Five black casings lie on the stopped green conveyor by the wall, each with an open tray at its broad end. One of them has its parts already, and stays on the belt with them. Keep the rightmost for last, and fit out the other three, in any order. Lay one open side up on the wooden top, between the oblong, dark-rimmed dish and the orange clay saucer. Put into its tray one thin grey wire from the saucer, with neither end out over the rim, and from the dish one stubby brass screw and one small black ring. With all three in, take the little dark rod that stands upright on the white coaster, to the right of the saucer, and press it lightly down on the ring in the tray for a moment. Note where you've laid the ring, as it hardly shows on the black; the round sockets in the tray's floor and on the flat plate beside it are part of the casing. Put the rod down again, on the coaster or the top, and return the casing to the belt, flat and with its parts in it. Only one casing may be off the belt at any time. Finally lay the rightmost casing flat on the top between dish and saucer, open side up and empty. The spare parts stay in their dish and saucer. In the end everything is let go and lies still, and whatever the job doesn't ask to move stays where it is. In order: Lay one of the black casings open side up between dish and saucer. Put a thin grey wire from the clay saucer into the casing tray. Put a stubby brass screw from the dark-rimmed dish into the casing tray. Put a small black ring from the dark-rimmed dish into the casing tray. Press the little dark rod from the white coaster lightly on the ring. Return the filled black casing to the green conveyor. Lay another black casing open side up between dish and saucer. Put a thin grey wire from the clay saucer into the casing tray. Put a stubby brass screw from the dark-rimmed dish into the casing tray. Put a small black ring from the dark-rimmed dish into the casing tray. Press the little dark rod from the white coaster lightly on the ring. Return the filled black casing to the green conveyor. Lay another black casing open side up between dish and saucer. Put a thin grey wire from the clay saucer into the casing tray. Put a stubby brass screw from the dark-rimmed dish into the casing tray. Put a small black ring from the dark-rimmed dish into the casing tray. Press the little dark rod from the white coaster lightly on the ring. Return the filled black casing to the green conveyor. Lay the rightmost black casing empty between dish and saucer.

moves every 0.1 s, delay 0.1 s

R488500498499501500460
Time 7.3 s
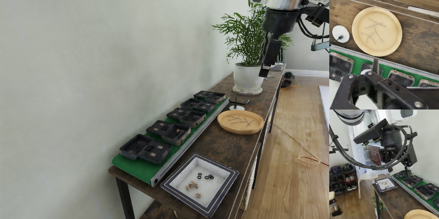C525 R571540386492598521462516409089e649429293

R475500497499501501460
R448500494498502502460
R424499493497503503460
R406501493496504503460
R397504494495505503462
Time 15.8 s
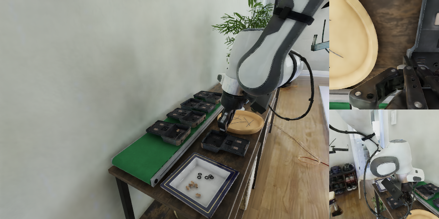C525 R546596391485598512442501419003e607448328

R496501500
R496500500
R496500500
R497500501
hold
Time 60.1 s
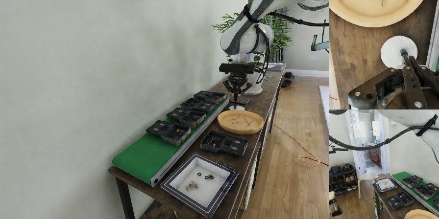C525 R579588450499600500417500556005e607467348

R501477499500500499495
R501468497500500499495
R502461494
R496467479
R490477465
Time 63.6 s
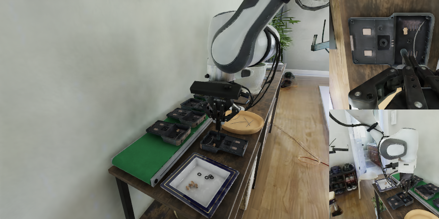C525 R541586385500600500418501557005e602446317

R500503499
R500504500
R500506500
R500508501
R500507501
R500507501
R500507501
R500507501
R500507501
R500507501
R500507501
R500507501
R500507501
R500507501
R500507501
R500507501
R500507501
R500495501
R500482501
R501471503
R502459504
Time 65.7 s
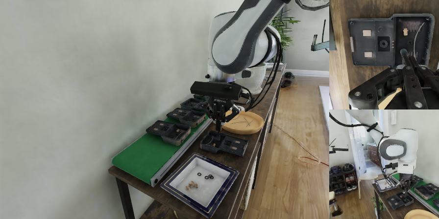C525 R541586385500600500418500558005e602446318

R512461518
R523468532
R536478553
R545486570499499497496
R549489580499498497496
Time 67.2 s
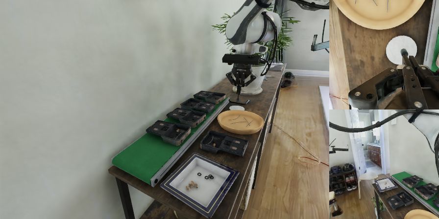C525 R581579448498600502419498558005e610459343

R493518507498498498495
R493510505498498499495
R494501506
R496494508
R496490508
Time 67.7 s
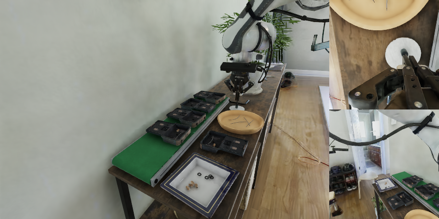C525 R580586448500600500419500558005e607464347

R496490507
R497492504
R499496501
hold
R501501499
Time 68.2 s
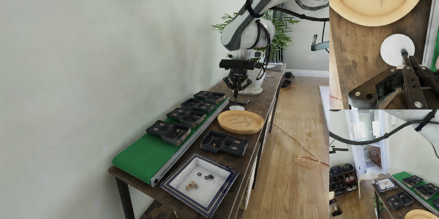C525 R579584450499600500418499557005e608465347

R502501499
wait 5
R501503500
R501506500
R501508499
R500510500
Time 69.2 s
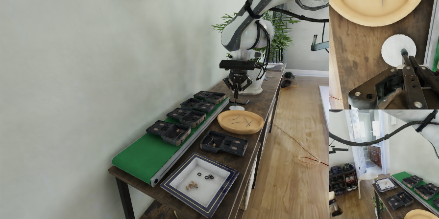C525 R580585450500600499418500557005e607465348

R500509500
R499507501
R498505502
R498503503
R497502503
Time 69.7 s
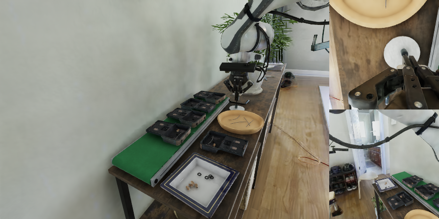C525 R580587449501600498418501557005e607466348

R497502503
R497502503
R498502503
R498502503
R498502502
R498501501
hold
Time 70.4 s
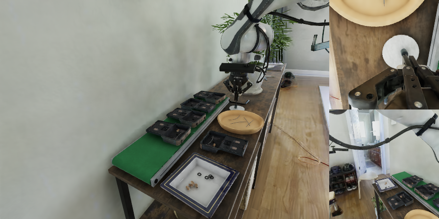C525 R580588450500600500418500557005e607467348

hold
hold
R499499499500500500519
R500499499500500500519
R500488499500500500518
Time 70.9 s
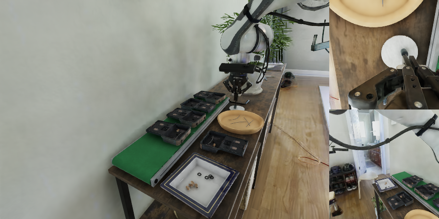C525 R579588450500600500418500557010e607466348

R500477499500500500509
R501470498
R502466496
R499474482499492498500
R495482470500484496500
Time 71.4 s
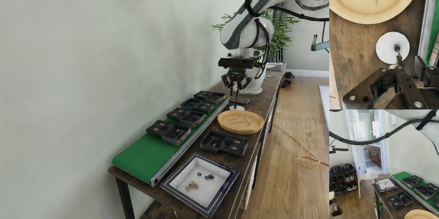C525 R577582452498600502417497556024e607464347

R485491447501469495500
R476495429503457495500
R469496415506448496500
R467494407507443498500
R469493403507441499500
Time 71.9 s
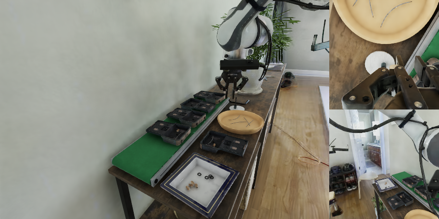C525 R566580437500600507401499513024e607456338

R472491403507440500500
R475491405507440501500
R476491408507440502500
R482492421506448502500
R488493433505456502500
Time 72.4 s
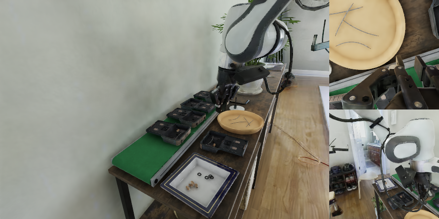C525 R548580405489599512420498440024e611445326

R498504455503470501500
R505516473502481501500
R510529486501491500500
R511538493501496500500
R508538496
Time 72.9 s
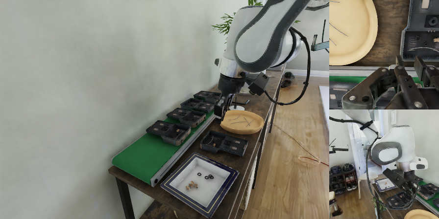C525 R543584392483598511443500418024e612443323

R506535496
R504527497
R503520498
R502512499
R501506500
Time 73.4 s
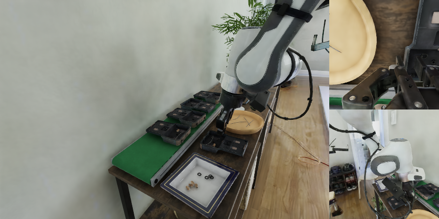C525 R545595391484598511444500417024e608448328

R501502500
hold
hold
R502501500
R502501500
R501501499
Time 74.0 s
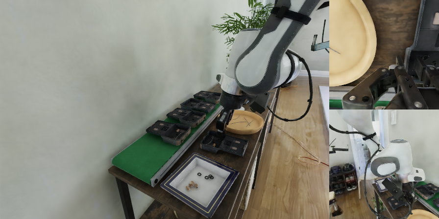C525 R545595391483598511444500417024e608448329

R501501499
hold
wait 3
R501500500500500500476
R501500500500500500476
R501500499500500500479
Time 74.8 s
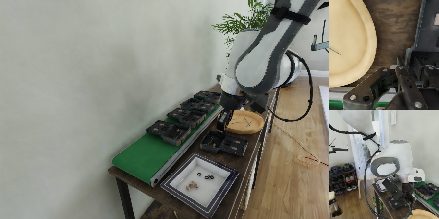C525 R545596391483598511444500417017e608448329

R500500499500500500489
R500487499
R500475499
R500454499
R502436498
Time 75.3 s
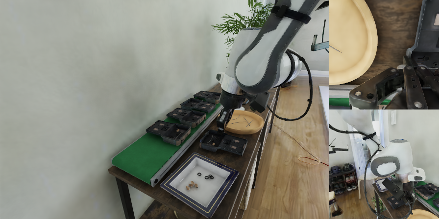C525 R544594392483598512444500417003e609447328

R505437495
R508444494
R499464490
R489481486499500497497
R464492481499500497497
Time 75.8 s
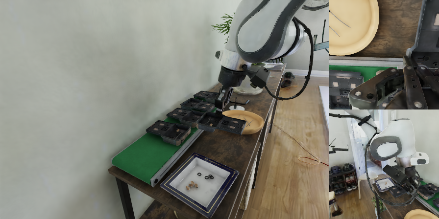C525 R542576392480597512445499416003e615440321

R442496479499500497497
R422497480499500497497
R410499482499500496497
R405502485499500496497
R404504487500500496497
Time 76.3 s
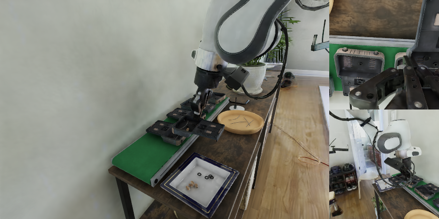C525 R518574382480597510447498415003e607444319

R408505490500501496497
R412505492501501496497
R430506497501501496497
R446506501502501496497
R468515506502502496497
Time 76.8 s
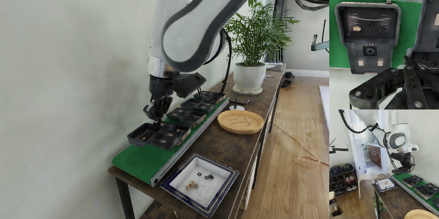C525 R488574374479598508449497414003e593455320

R484523508502502496497
R494525508502502496497
R497523508502502496497
R497516508503502497497
R496511508503502498497
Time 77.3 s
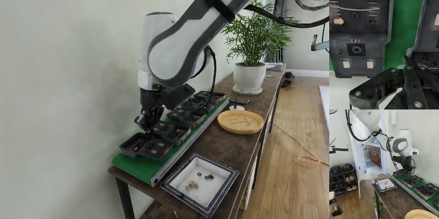C525 R481583374481598507449497414003e586463322

R496507508503502498497
R497505508503502499497
R497502507504502499497
R497501507504502499497
R497501507503502499497
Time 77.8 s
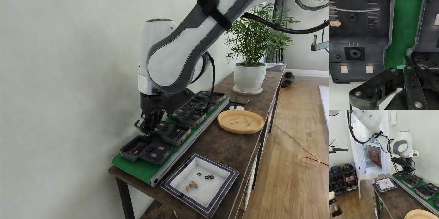C525 R481586374482598507449497414003e585465323

R498501507503502498497
R498501507503502498497
R498501506503501498497
R499501504
R500501502
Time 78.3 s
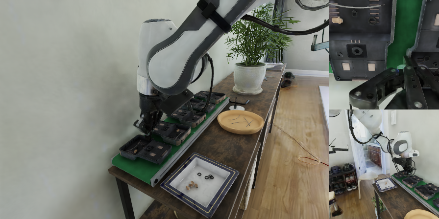C525 R480586376482598509448499415003e584466323

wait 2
R502501500
R502501499
R502501499
R502501499
R502501499
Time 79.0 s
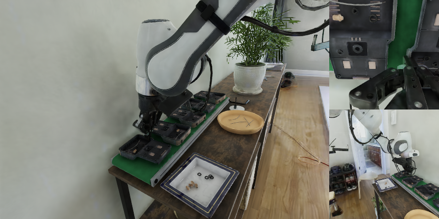C525 R480586376483598511448500415003e584466322

R502501499
R502501499
R502501499
R502501499
R502501499500500500517
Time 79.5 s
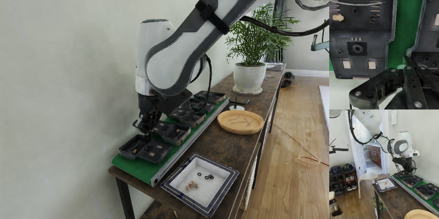C525 R480586376483598510448500415003e583467322

R502501499500500500517
R502501499500500500516
R500498499500500500507
R499483499
R499471499
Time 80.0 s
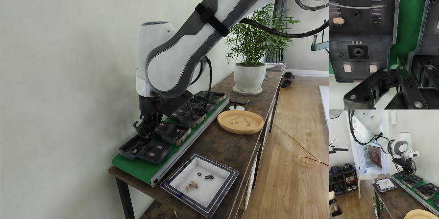C525 R481587376484598510448500415020e583467322

R501464500
R504461502
R519470513499501499500
R533481525498502497500
R553490541496503496500
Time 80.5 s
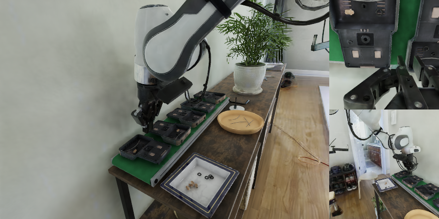C525 R481578379485598511447501415020e586463322

R567494552495503495500
R575495557494504494500
R577493556493504494500
R574492552492504495500
R570491550492503496500
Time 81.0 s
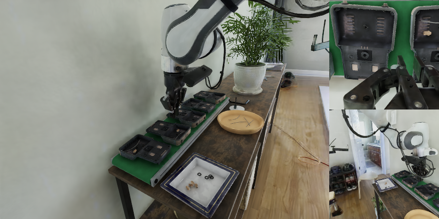C525 R507578403495600508441503420020e593461330

R559492541493502497500
R547493535494502498500
R526500520495501500500
R510507509496500502500
R499507500497499502500
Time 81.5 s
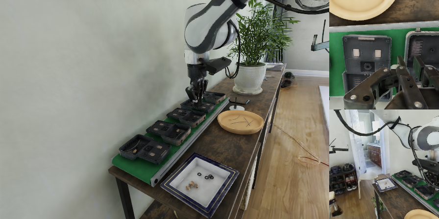C525 R529578419502600502437503423020e599460337

R494506498497498503500
R493502498498498503500
R492499499498499503500
R492497500499499503500
R492497499499499503500
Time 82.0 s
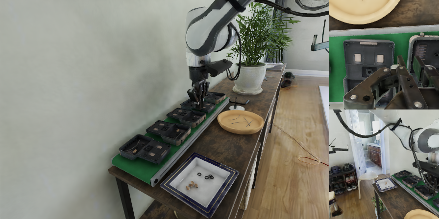C525 R530580419503600501437503423020e599461337

R493498499499499503500
R495499499
R497500499
hold
hold
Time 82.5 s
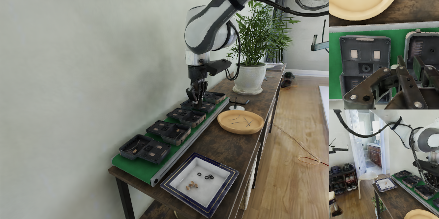C525 R529579419500600500438500422020e599461337

hold
hold
hold
hold
hold
hold
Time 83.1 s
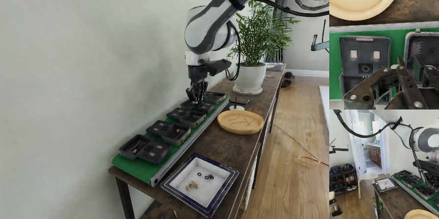C525 R529579419500600500437500422020e599461338

hold
hold
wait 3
R499507500
R499514500
R498518499
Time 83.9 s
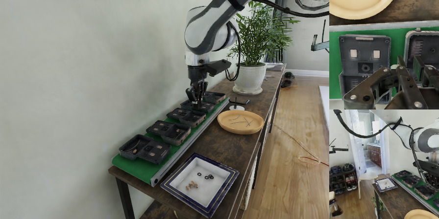C525 R528580419500600500437500422020e599462338

R498519499
R498515500
R499510500
R499504501
R499501501
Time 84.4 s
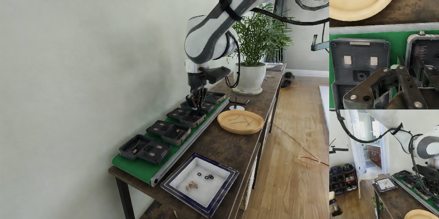C525 R528586418500600500438500422020e598464339

R498499501
R498499501
R499499501
R499499501
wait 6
R500500500499500500480
R500500500499500500480
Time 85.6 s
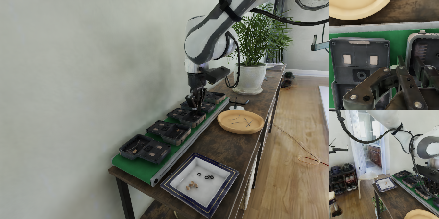C525 R528586419500600500438500422019e598465339

R500500500500500499482
R501500499500500499492
R501487499
R501474499
R501466498
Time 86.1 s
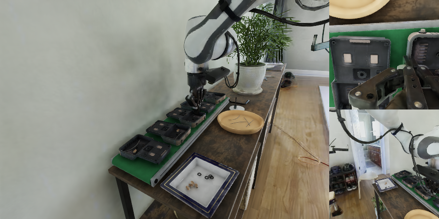C525 R527586419499600500437500422003e598464339

R503461497
R512469486
R521479476499499499497
R539488453499498498497
R554493434500496498497
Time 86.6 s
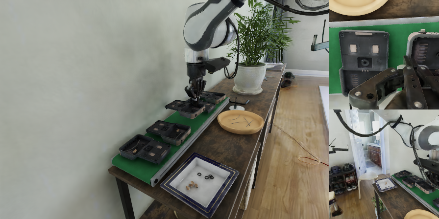C525 R528577418499600500437499422003e600459336

R564493420501495499497
R571491411502494500497
R568492417502494500497
R563494426502495501497
R547510446502496501497
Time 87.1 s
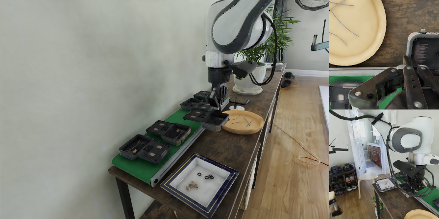C525 R545578395501600498440498420003e609446326

R534527464503497501497
R521536479503497501497
R513539488503497501497
R507533494502498500497
R504527497
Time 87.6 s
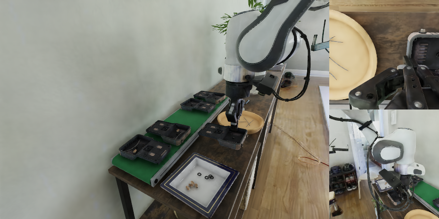C525 R554588384500600498442499418003e612442323

R502519498
R501513500
R500509500
R500506501
R499503501
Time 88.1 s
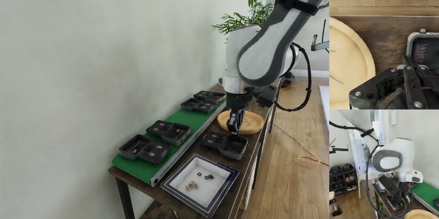C525 R555596383501600498442499418003e609446326

hold
hold
hold
hold
hold
hold
